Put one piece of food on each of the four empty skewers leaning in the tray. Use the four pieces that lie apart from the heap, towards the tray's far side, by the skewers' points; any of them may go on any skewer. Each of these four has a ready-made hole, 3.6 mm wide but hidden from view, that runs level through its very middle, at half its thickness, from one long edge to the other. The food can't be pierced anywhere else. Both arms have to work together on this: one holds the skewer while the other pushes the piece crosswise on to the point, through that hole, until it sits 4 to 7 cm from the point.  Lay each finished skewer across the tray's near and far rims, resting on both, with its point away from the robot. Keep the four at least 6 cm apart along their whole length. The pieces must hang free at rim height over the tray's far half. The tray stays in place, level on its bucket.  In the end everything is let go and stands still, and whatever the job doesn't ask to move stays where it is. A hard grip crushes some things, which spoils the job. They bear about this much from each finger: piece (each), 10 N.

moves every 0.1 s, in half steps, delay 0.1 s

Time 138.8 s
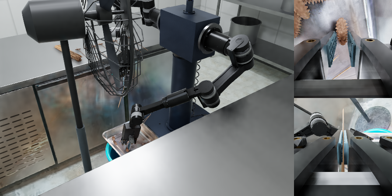C534 R470696568505561421434561543001 L469795542480597515406485469017

L500504500
L499504502
L499504502500504500500
L499504502
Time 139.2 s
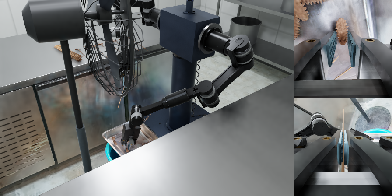C534 R470696568505561421434561543001 L469796542480597515405485471017

hold
hold
hold
hold
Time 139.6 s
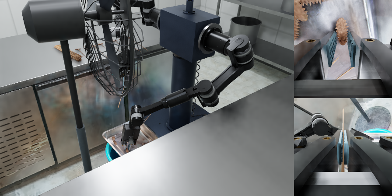C534 R470696568505561421434561543001 L469796542480597515405485472017

hold
L500500500500500500538
L500500500500500500538
L500502500500500500527
L500500500500500500508
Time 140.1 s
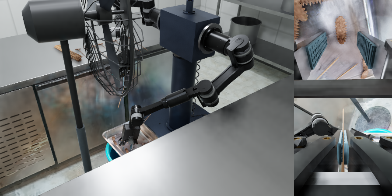C534 R470696568505561421434561543001 L469796542480597515405485472051

hold
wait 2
L498492499500498500500
L500482500500494500500
L498484499497484501500
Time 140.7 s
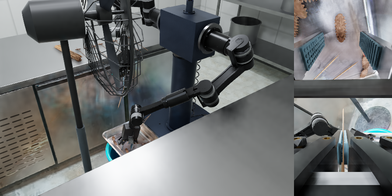C534 R470696568505561421434561543001 L468795543479597515406485471054

L499490497494476501500
L499494497494472501500
L498498499496468502500
L499498497499468502500
